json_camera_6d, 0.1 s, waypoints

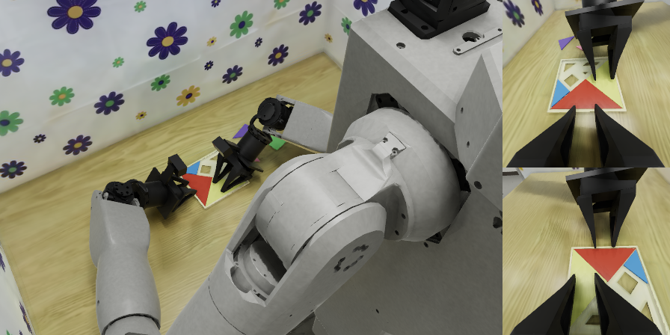R -72 39 1264, -61 77 20, -60 -61 51, 30. L -149 50 1256, 64 -9 76, 59 70 -40, 30. Camera 1068, 0 -58 -81
{"right": {"position": [-0.072, 0.039, 1.264], "rotation": [-0.512, -0.194, -0.837, -0.603, -0.613, 0.510], "gripper": 0.030}, "left": {"position": [-0.149, 0.050, 1.256], "rotation": [0.499, -0.704, -0.505, 0.585, 0.704, -0.403], "gripper": 0.030}}

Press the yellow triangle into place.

{"right": {"position": [-0.076, 0.031, 1.257], "rotation": [-0.522, -0.196, -0.830, -0.599, -0.610, 0.520], "gripper": 0.030}, "left": {"position": [-0.149, 0.052, 1.257], "rotation": [0.498, -0.711, -0.496, 0.587, 0.697, -0.411], "gripper": 0.030}}
